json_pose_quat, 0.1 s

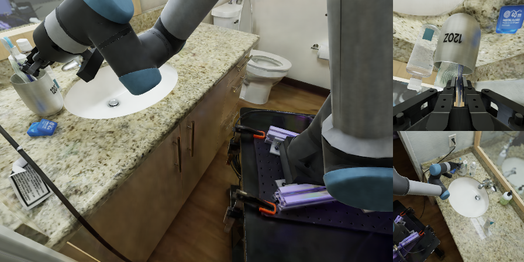R 726 -10 146, 85 -3 -52, -8 98 -18, 8. Camera 297 349 372, 7 -69 -72, -99 -13 4
{"arm": {"position": [0.726, -0.010, 0.146], "rotation": [0.487, -0.079, 0.868, -0.062], "gripper": 0.008}}

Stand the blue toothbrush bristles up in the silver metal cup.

{"arm": {"position": [0.724, -0.009, 0.144], "rotation": [0.486, -0.077, 0.869, -0.059], "gripper": 0.026}}
